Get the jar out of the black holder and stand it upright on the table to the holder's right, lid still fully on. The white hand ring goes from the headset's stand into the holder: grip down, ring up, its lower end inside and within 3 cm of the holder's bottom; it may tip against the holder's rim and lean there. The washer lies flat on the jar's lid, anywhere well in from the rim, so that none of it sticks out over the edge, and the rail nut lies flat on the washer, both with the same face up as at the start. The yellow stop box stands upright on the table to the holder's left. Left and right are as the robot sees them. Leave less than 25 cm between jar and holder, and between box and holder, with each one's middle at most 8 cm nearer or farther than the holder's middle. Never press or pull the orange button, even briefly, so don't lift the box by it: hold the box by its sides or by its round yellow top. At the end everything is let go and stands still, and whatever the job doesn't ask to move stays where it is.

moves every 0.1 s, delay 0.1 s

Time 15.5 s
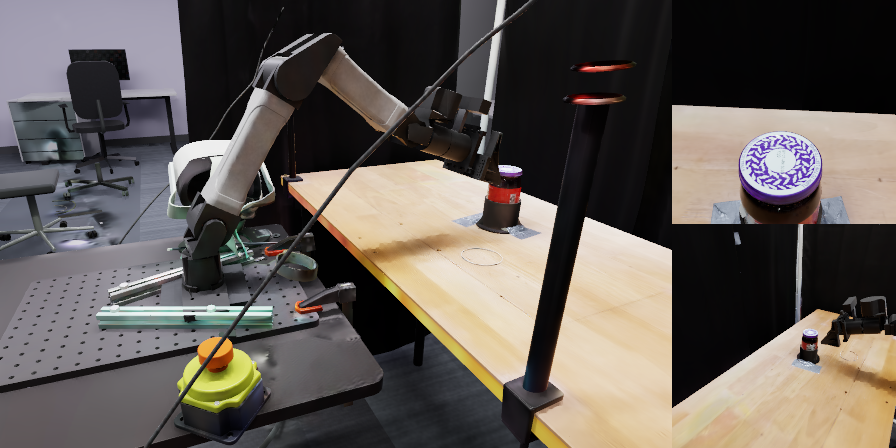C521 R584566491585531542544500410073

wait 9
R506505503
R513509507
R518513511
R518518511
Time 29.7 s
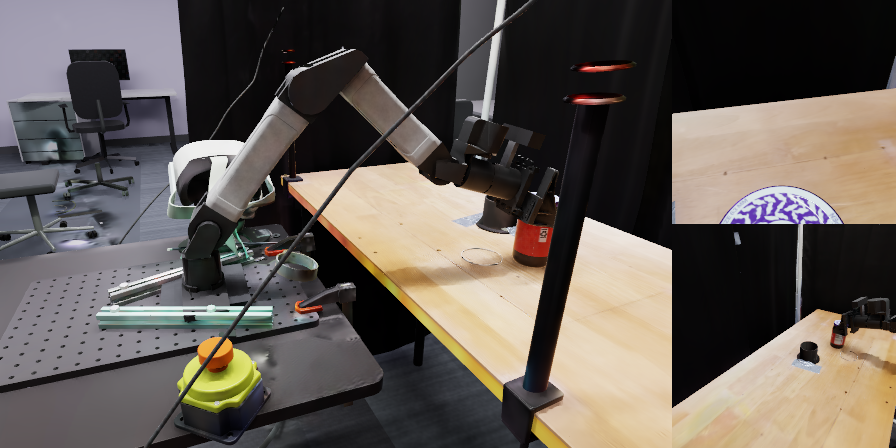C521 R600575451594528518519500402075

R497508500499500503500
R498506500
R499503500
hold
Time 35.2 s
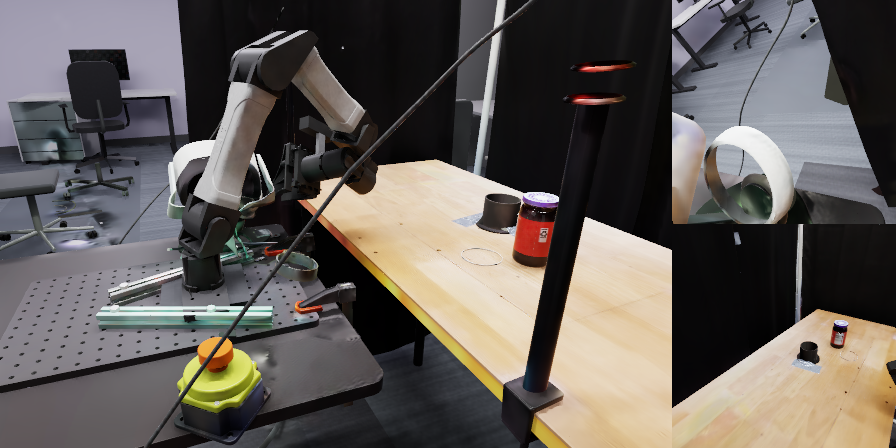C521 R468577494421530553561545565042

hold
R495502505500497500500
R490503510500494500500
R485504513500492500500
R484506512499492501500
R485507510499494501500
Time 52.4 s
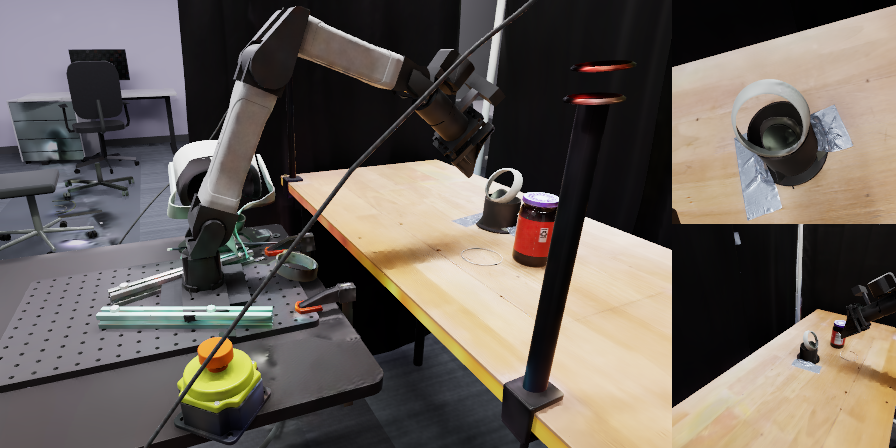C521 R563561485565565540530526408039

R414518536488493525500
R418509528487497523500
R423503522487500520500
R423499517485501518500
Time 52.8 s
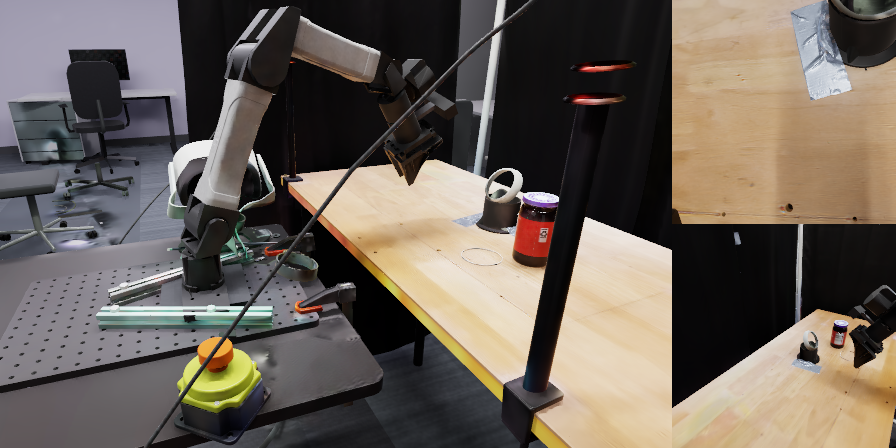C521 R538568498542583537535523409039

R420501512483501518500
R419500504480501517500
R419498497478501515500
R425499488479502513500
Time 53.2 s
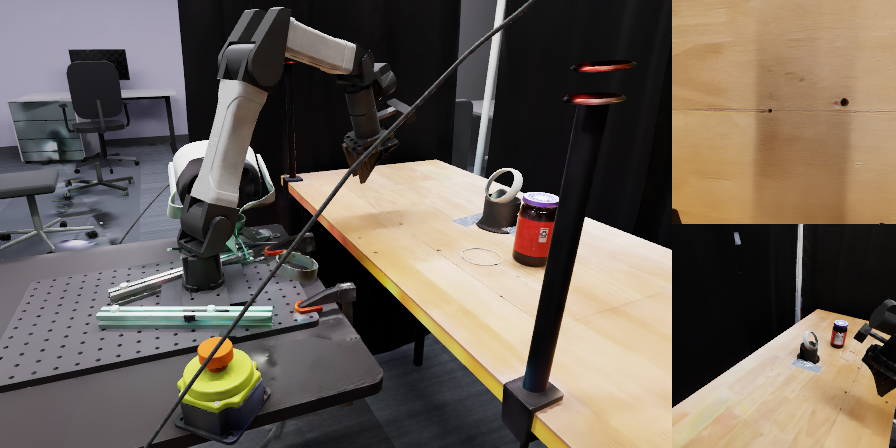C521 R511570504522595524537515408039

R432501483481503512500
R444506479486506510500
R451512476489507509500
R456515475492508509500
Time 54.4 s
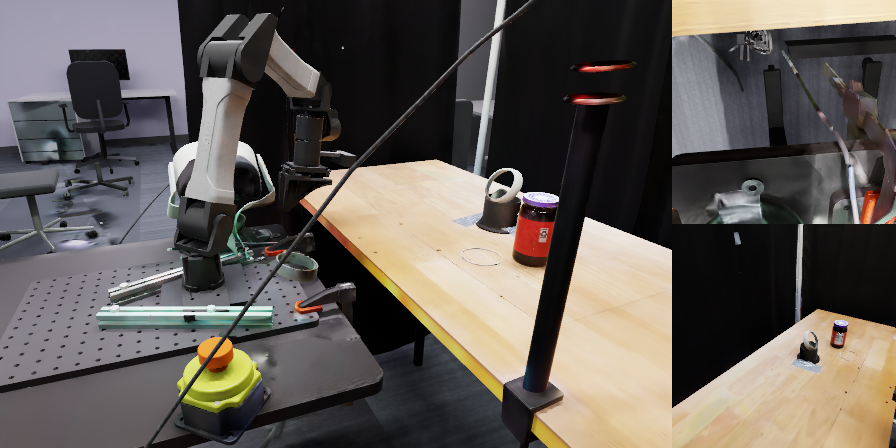C521 R472582489490599489531493405039

R501490515510502496500
R501491513509501497500
R501494509506501498500
R500500504
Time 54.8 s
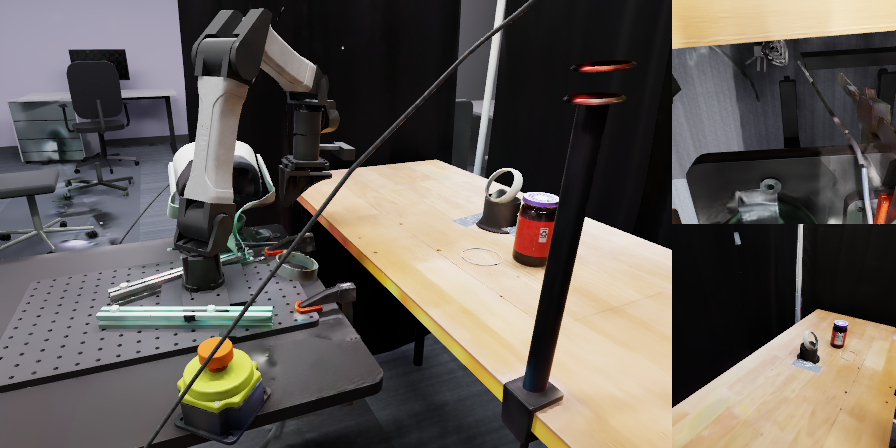C521 R472579493494600498529500404039

R500502500
R499502499
R499501498
hold
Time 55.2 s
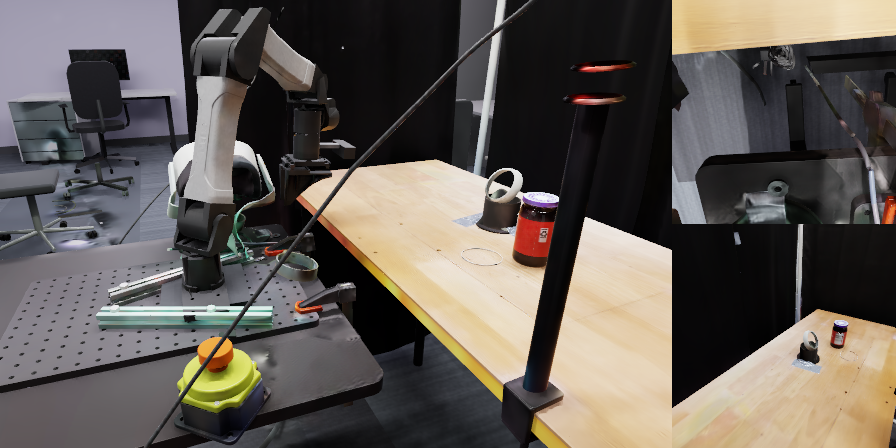C521 R472580493494600499528501404039

R500501498
hold
R500510500499500500493
R500519501499500500493
R501527503
R502531505
R503535507
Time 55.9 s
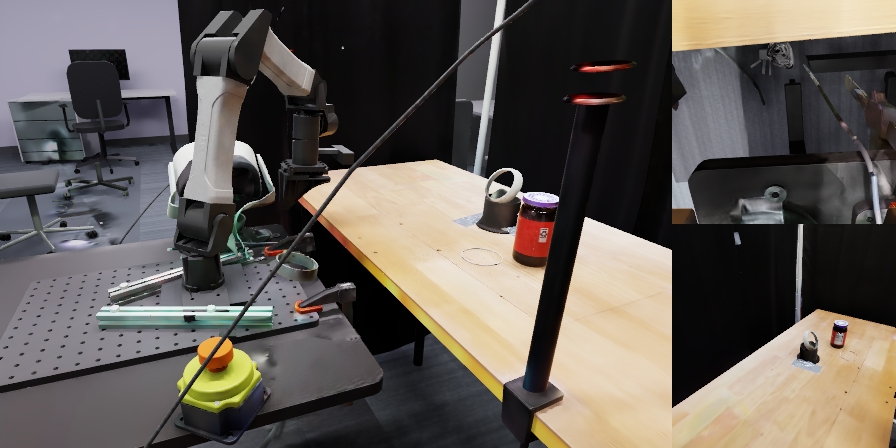C521 R472583493494600499529501404032

R503536507
R503527506
R498522505
R495519503
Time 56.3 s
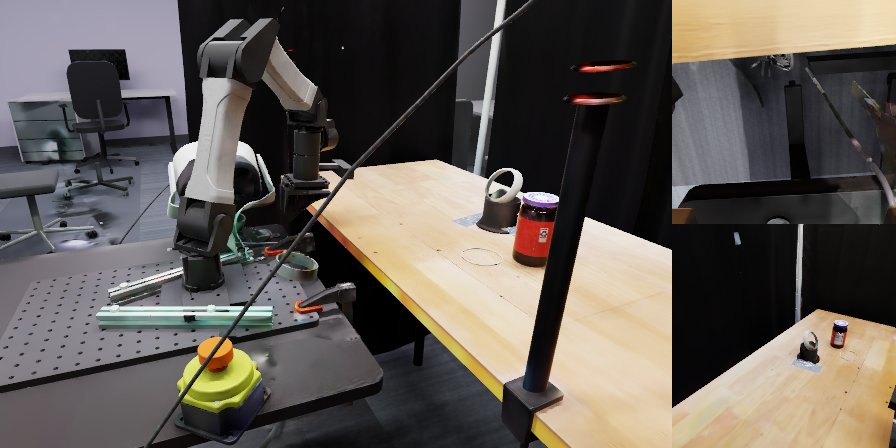C521 R472591494494600498529500404032

R494517501
R493514500
R494512500
R494511499
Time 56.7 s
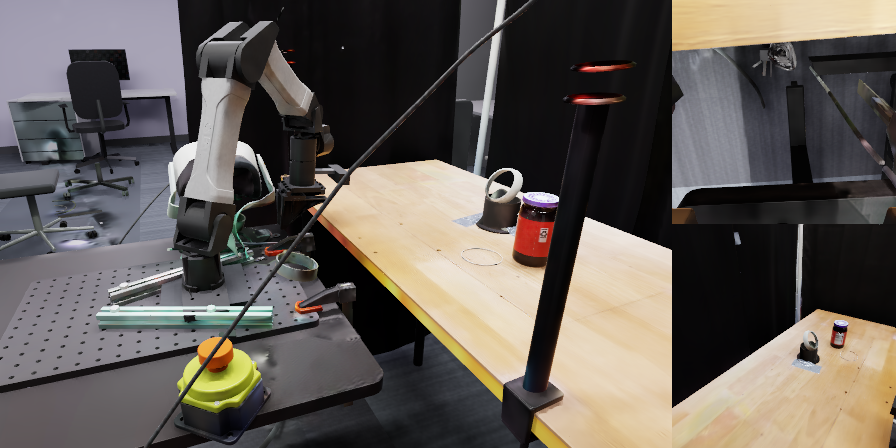C521 R470595494494600499529501404032

R494509499
R496508501
R497509502
R498508502
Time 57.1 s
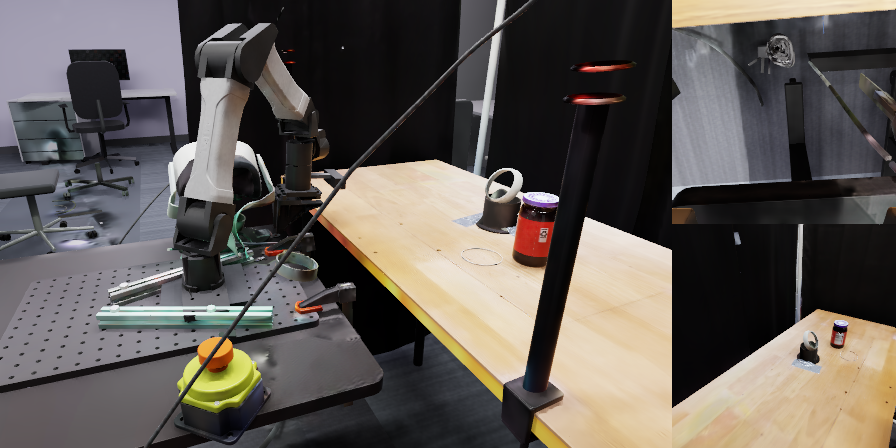C521 R467597493494600498529500404032

R499507501
R500505501
R500504501
R500504501
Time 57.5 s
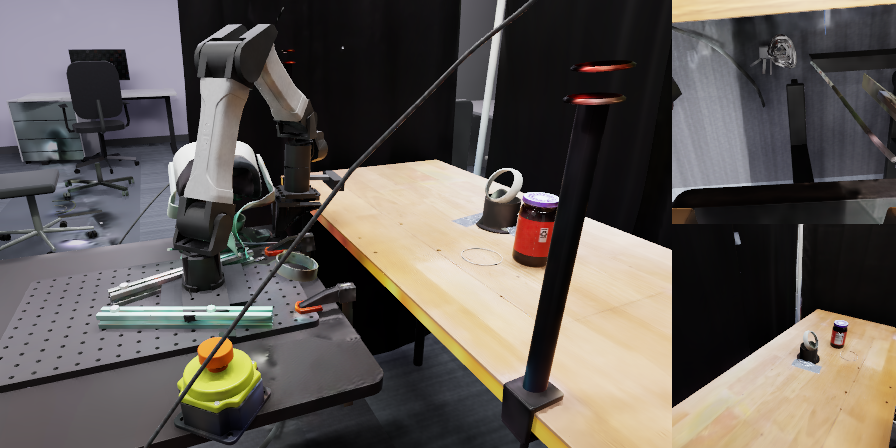C521 R467598493494600499529500404032

R500504500
R500503500
R500503499
R500503499
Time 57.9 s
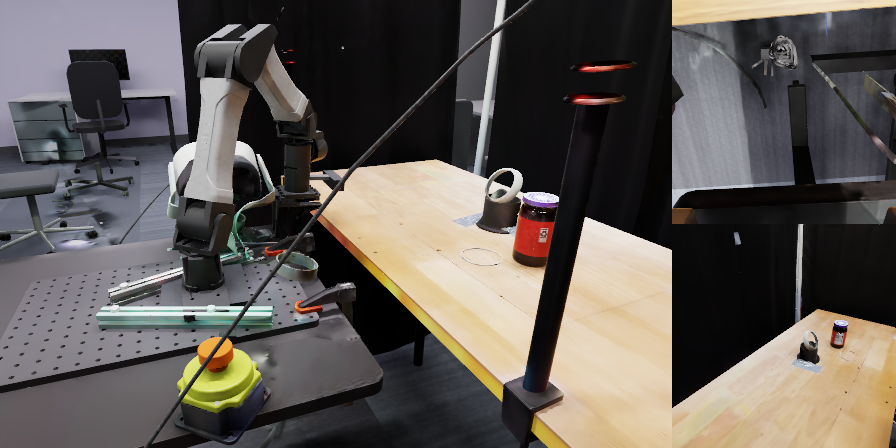C521 R467598494495600499528501404032

R500503499
R500503499
hold
hold
hold
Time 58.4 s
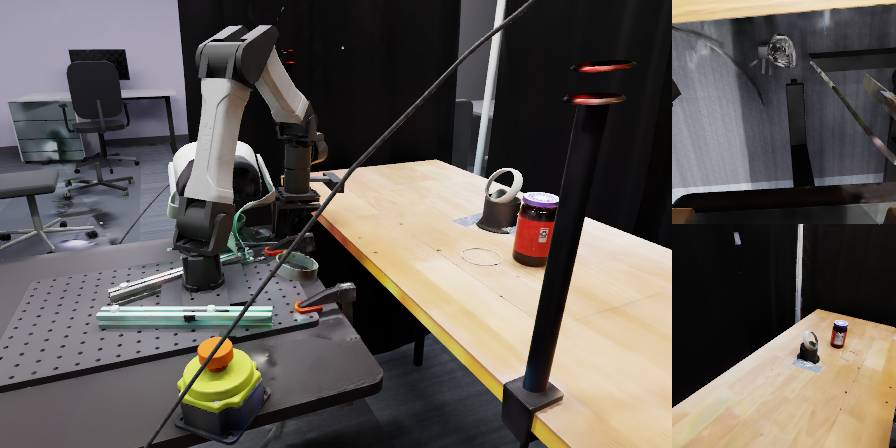C521 R467599493494600498528500404032

hold
R500502500
R500504500
R500506500
R500507499
R500506499
R500505500
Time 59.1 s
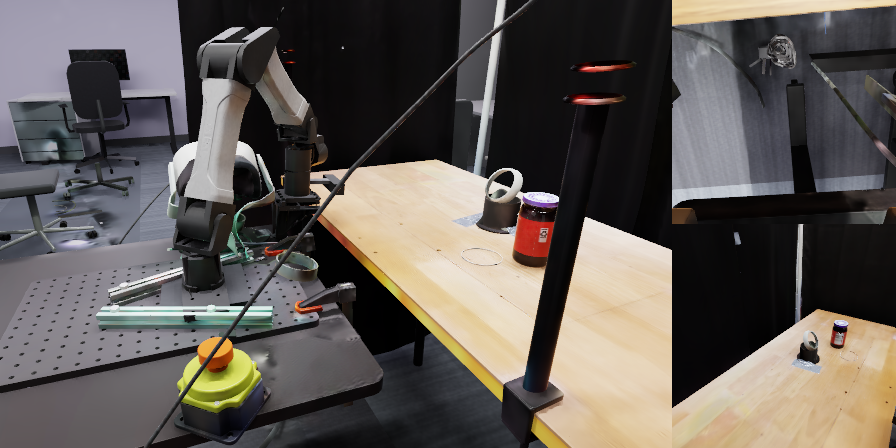C521 R467600494494600498528500404032

R500505500500500500478
R500505500500500500478
R500504497498499500490
R501504496498499500494
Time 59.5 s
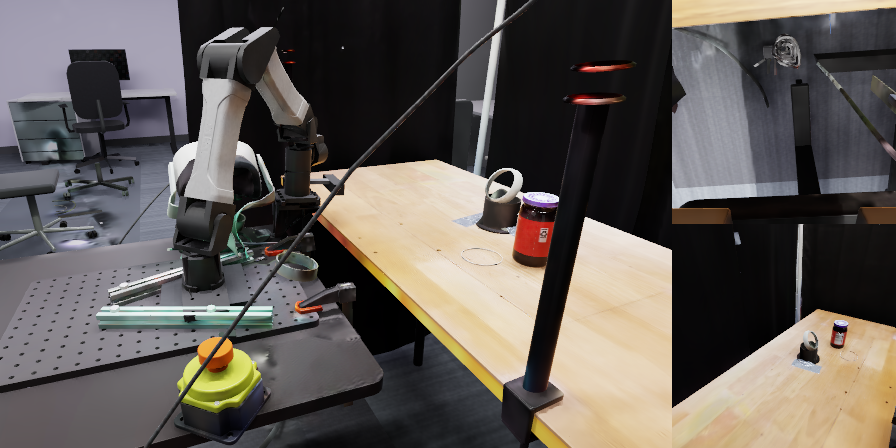C521 R467600495494600500528502404017

R501504496498499500494
R501504496498499500494
R501504496
R501504496
R500504496
R500504496
R500504496
R500504496
R500504496
R500504496
R500504496
R500504496
R500504496
R500504496
R500504496
R501498496
R502493496
R509487498
R516481500
R527471505
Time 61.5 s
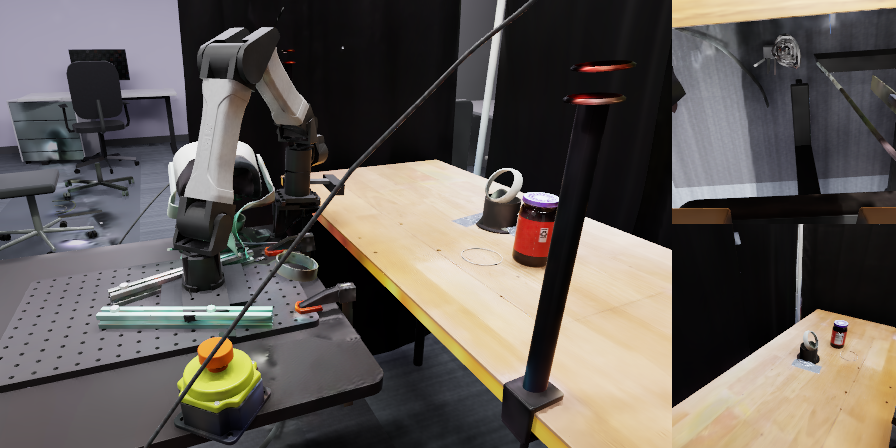C521 R467600495493600499529501404017

R536462508
R543452508500500498490
R544446504
R548443487499498495490
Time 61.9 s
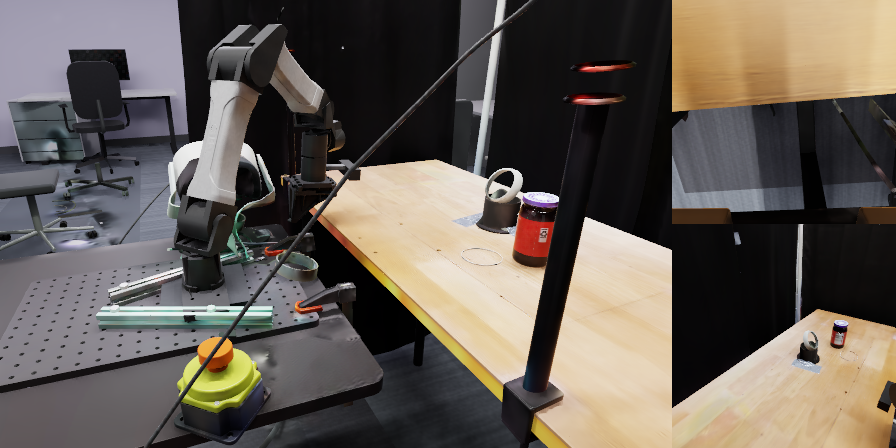C521 R478591500495600503527504404017

R554444472498497491490
R559446454499498487490
R564442447501497482490
R568436447504497478490
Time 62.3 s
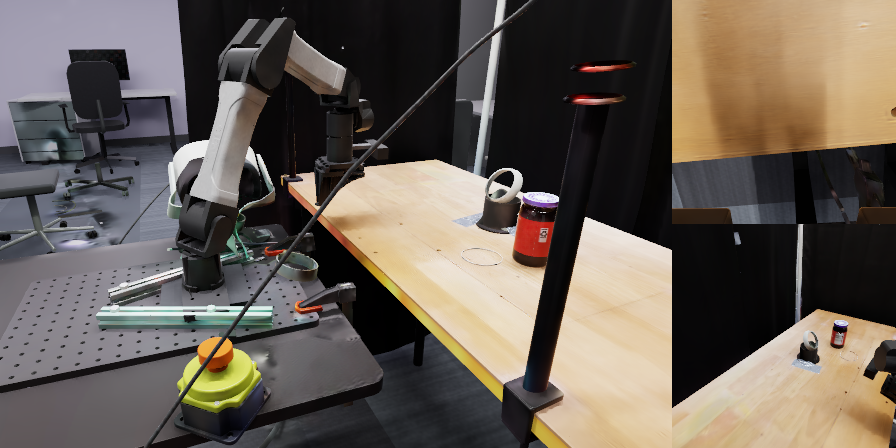C521 R497580493503600503525502403017

R570433449506496475490
R573437453506496474490
R575442454506496474490
R580448458506497473490
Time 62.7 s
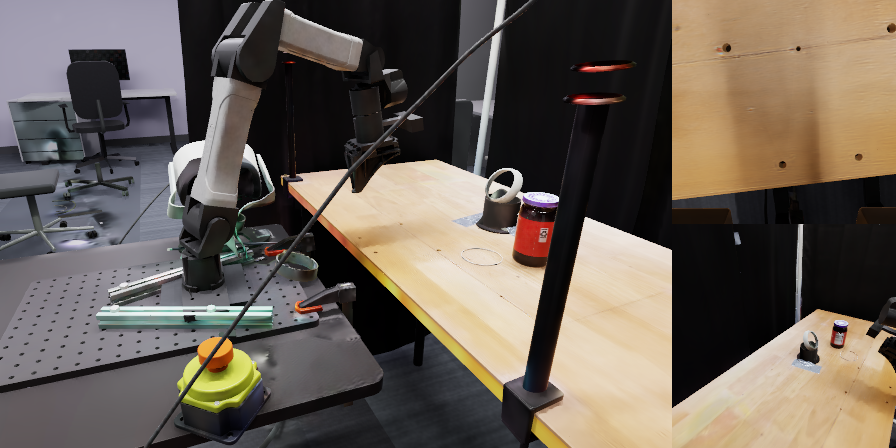C521 R515568479519598506525501403016

R584450460507497472490
R588452463507498471490
R590455465507499470490
R591461468506500471490
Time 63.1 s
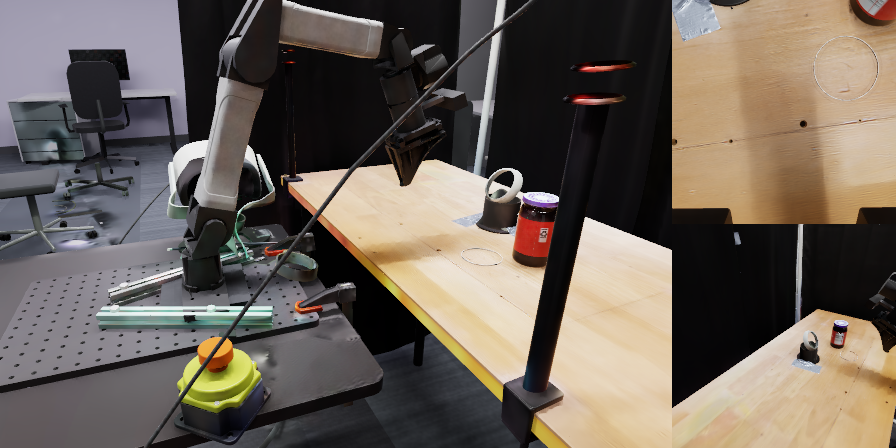C521 R541558463542590510522501402016

R591469469505500474490
R586473472505500476490
R579472474505499477504
R564470480505499479500
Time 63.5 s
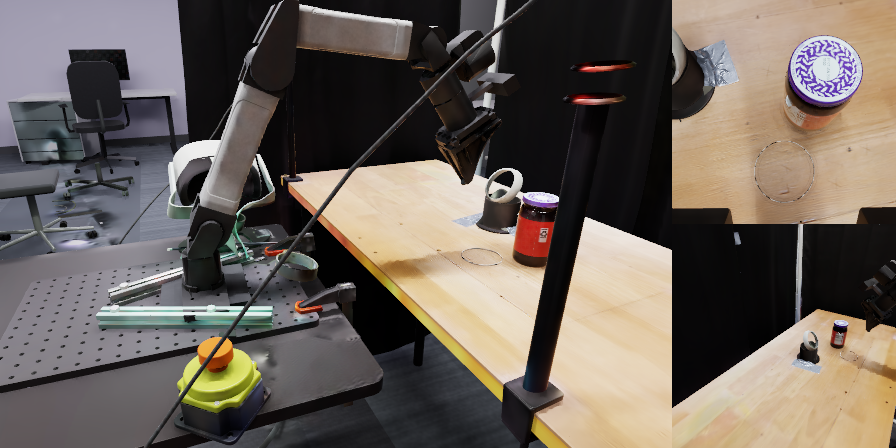C521 R566557452559580510517500401016

R554468485504498481500
R535470493503497486490
R522473498503497489490
R511476499502497492504
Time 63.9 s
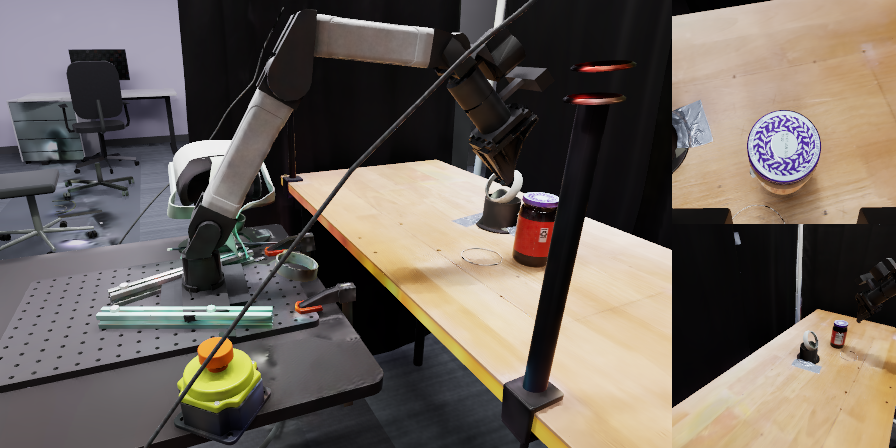C521 R578555448567573511516500401016

R508478498502498494500
R506479497501498495500
R506479497501498495490
R505482497501499496490
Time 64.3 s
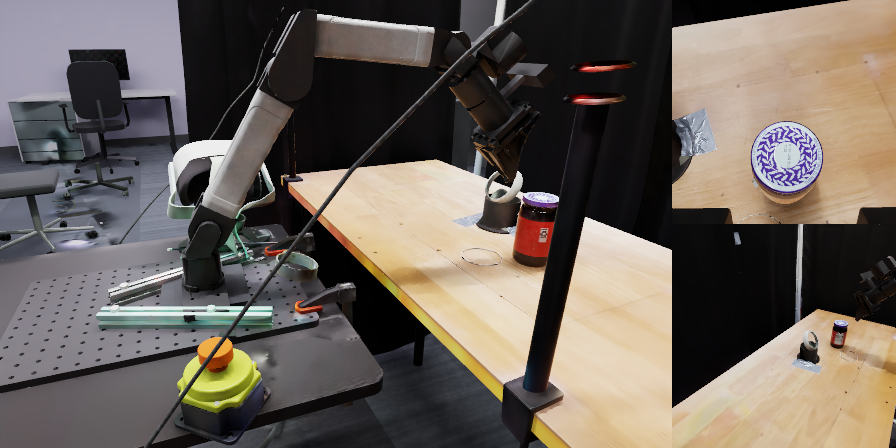C521 R579553449569571513518500402016

R502489496501499497504
R500494497
R498496499
R498496501
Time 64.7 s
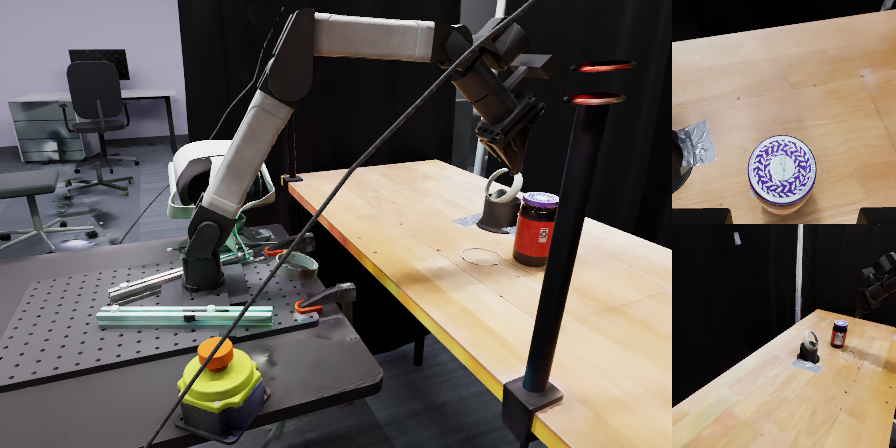C521 R580550447571569514519500402016

R498497501500500500490
R498497501
R498497501500500500504
R498497501
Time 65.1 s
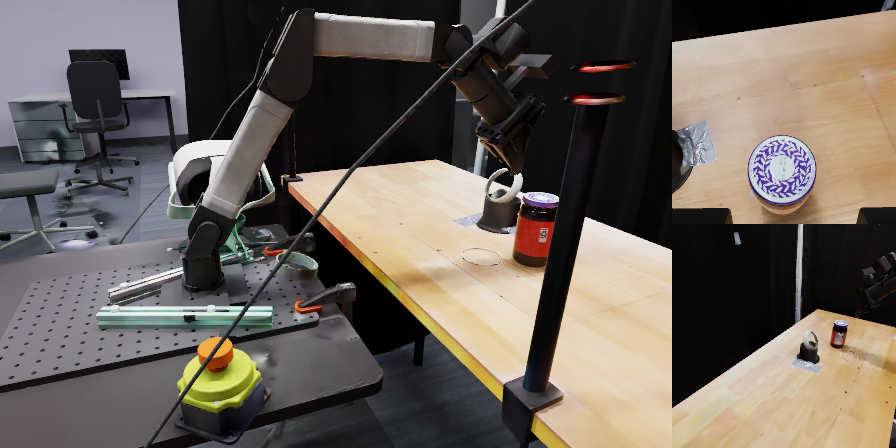C521 R580550447571569514519501402016

R498497501
R498497501500500500490
R498497500
R499497500500501500504
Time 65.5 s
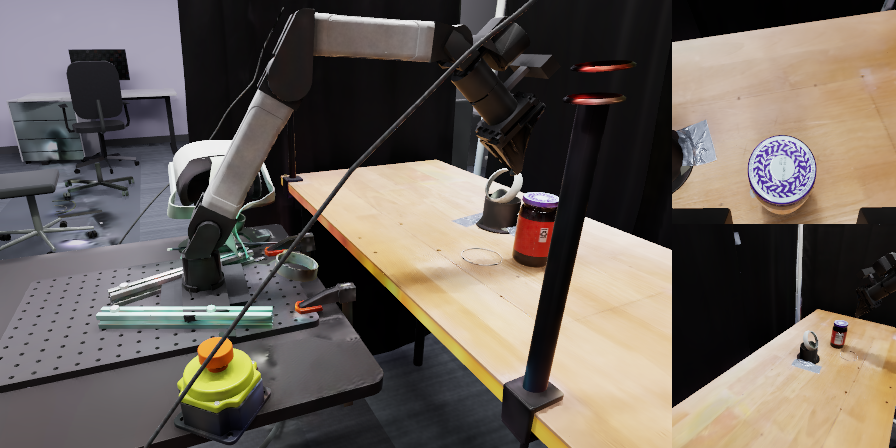C521 R580550447571569514519501402016

R507501502
R516505504500500499500
R525510506500500499490
R529525508
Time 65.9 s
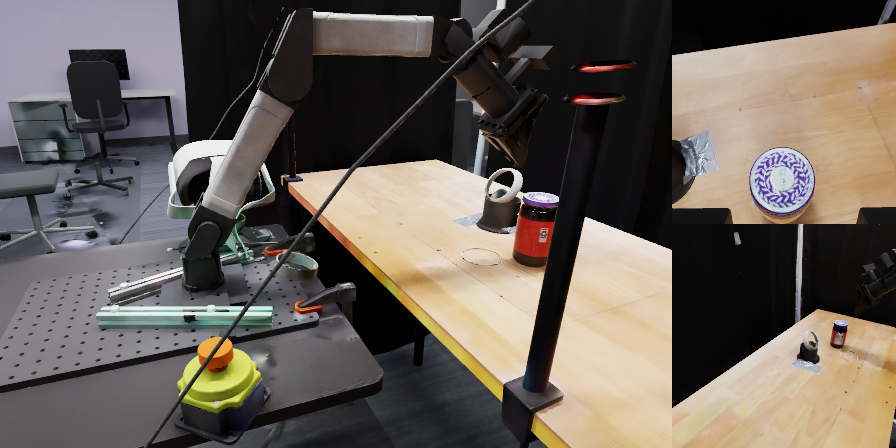C521 R583546448574566514519501402016

R521536506499500505504
R517542505498500507500
R514537505498500506500
R515531505499500505490
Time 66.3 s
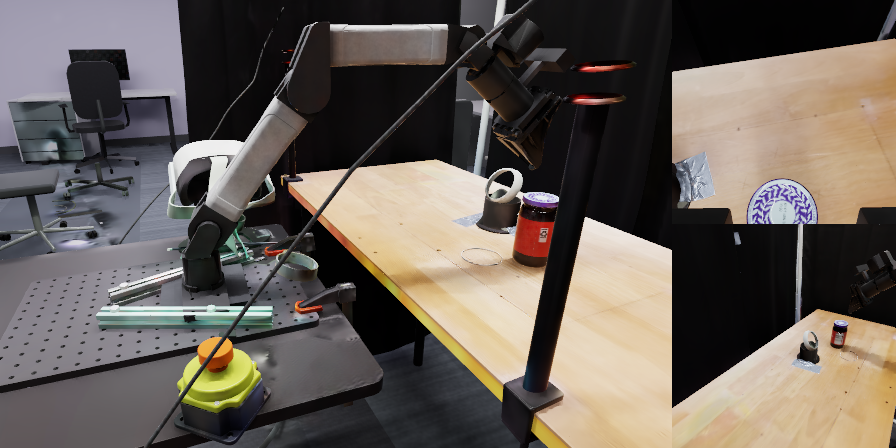C521 R590548449575564515519500402016

R511531505499500505490
R508533504499500506504
R504533503499500506500
R504534504499500506500
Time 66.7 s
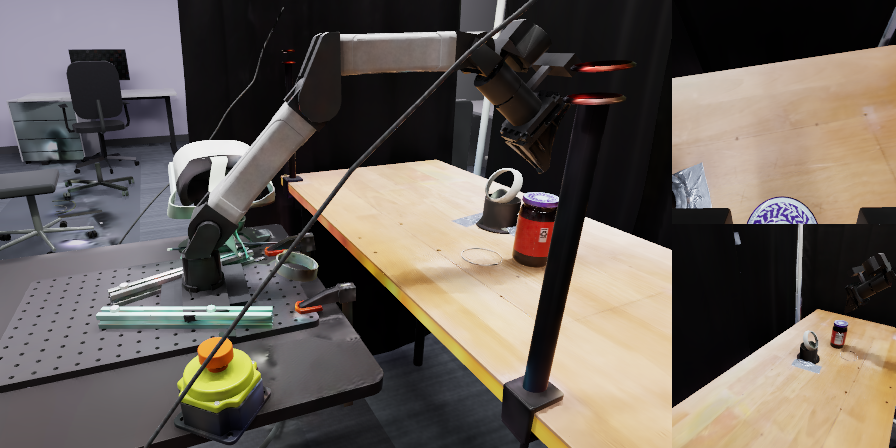C521 R594550450576564515519500402016

R504534503499500506490
R504533503499500506490
R505535504499500505504
R506536504499500505500
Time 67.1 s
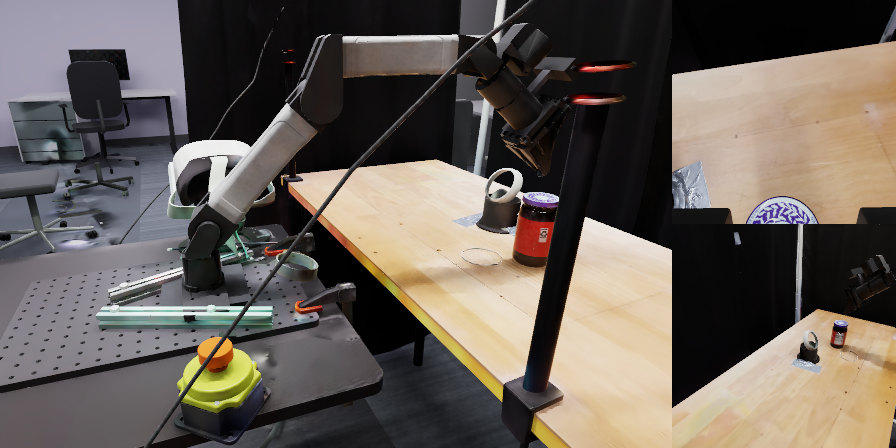C521 R594552450575565515519500402016

R506533504499500504500
R506533504499500504490
R505532504499500504490
R505533504499500505504
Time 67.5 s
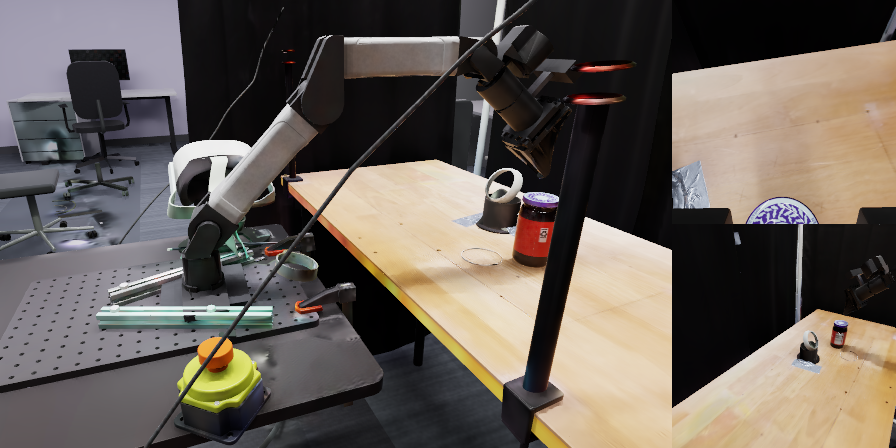C521 R594552450575564515519500402016

R504533503499500505500
R503530503499500505500
R501519502499500503490
R500506502
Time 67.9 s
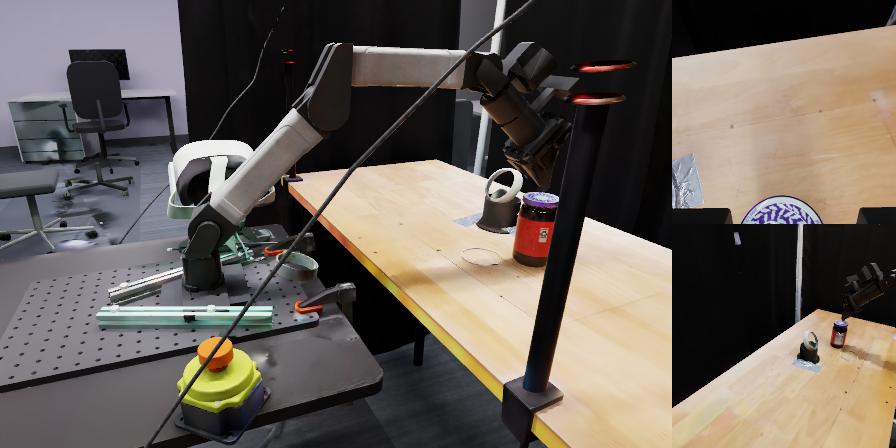C521 R595561450572568514519501402016

R500497502500500499504
R501495501
R500496500
R500496499500500499490
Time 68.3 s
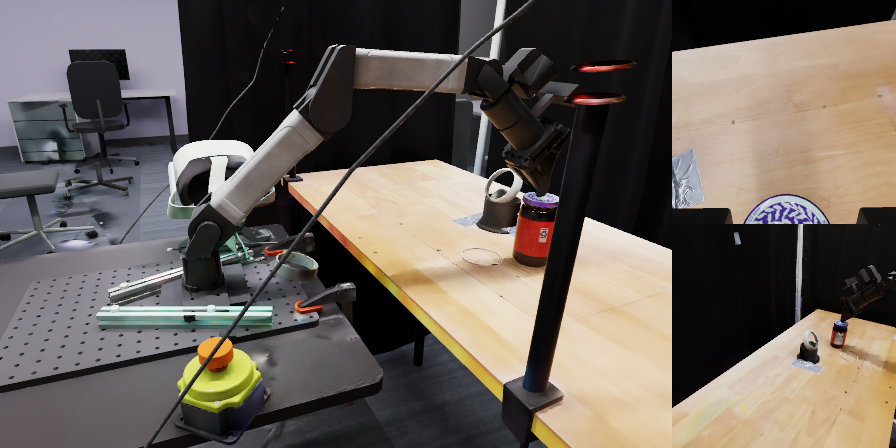C521 R595562451572568514519501402016

R500496499
R499496499500500500504
R499497499
R499497499
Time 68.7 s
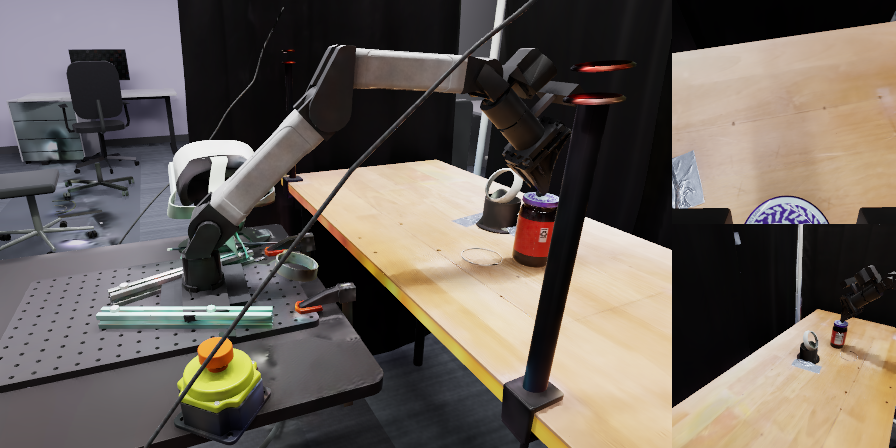C521 R596561451572568515519501402016

R499497499500500500490
R499497499
R499497499500500500514
R499497499500501500510
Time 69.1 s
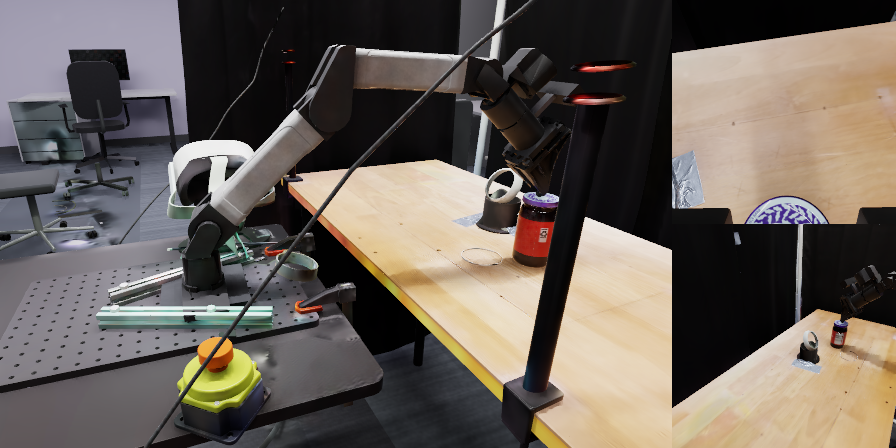C521 R596561451572568515519501402017

R499497499500501500509
R499497499500500500495
R499497500
R499497500
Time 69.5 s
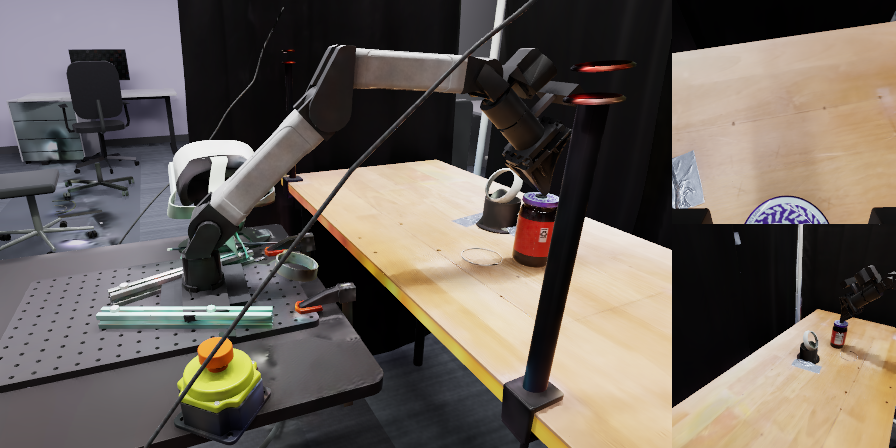C521 R596561451572568515519501402025

R499497500
R499497499
R499497499
R500497500
R500497500
R500497500
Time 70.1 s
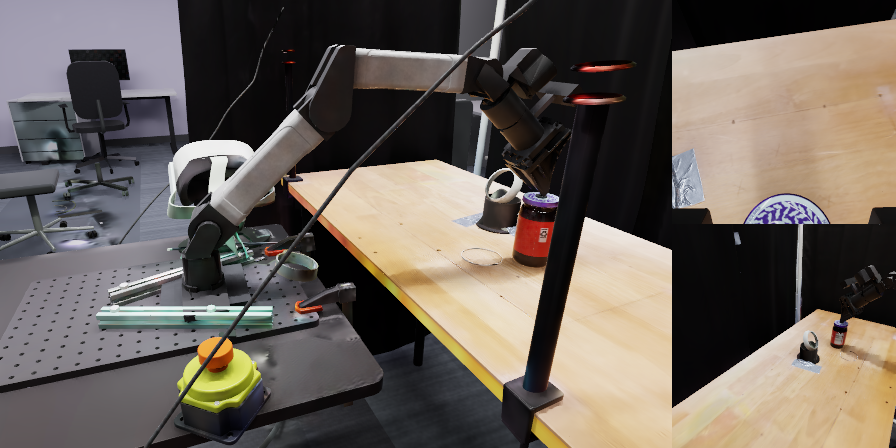C521 R595561451572568514519501402025

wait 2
R499491499500500498500
R499483499501500497500
R496474499501500495500
R493466498501500494500
R480463495501500495500
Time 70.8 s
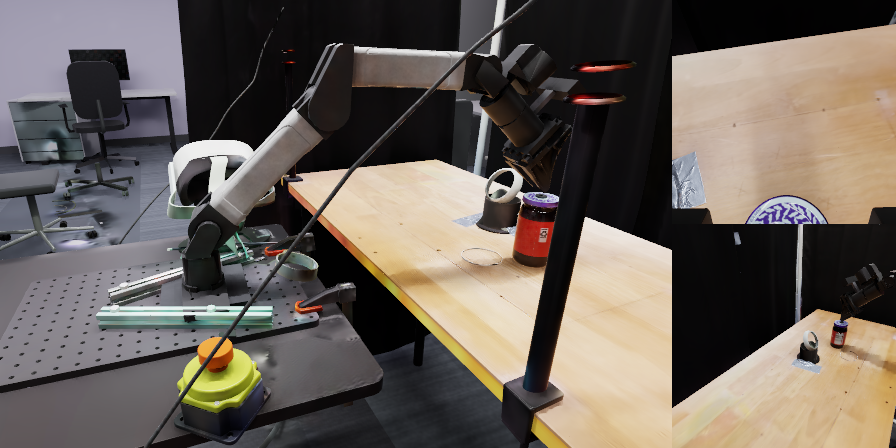C521 R595558451573567515519501402025

R468469493501500497500
R456481491500500500500
R454488490
R445499491499501505527
